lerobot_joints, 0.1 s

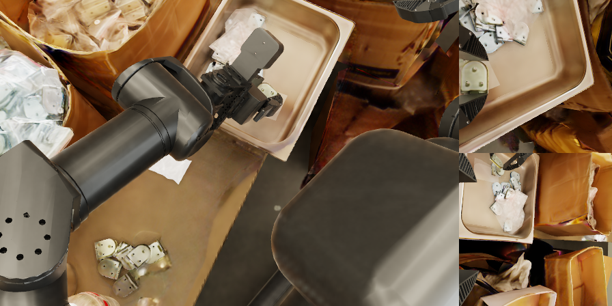R joints 36 -25 -78 -151 -27 70 70, 264 -443 241, 77 30 -57, 37 -93 0, 94. L joints 80 175 66 -97 87 28 -5, 333 -220 77, -6 -62 -78, -99 10 -1, 41. Camera 126 112 915, 20 -22 -95, -74 -67 0
{"right_j1.pos": 35.6, "right_j2.pos": -24.6, "right_j3.pos": -77.8, "right_j4.pos": -151.4, "right_j5.pos": -27.3, "right_j6.pos": 69.6, "right_j7.pos": 69.8, "right_grip.pos": 100, "left_j1.pos": 79.5, "left_j2.pos": 174.9, "left_j3.pos": 65.7, "left_j4.pos": -97.2, "left_j5.pos": 87.5, "left_j6.pos": 27.8, "left_j7.pos": -5.4, "left_grip.pos": 44}

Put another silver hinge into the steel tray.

{"right_j1.pos": 35.6, "right_j2.pos": -24.6, "right_j3.pos": -77.8, "right_j4.pos": -151.4, "right_j5.pos": -27.3, "right_j6.pos": 69.6, "right_j7.pos": 69.8, "right_grip.pos": 100, "left_j1.pos": 83.2, "left_j2.pos": 176.6, "left_j3.pos": 63.0, "left_j4.pos": -94.0, "left_j5.pos": 84.5, "left_j6.pos": 25.8, "left_j7.pos": -6.0, "left_grip.pos": 33}
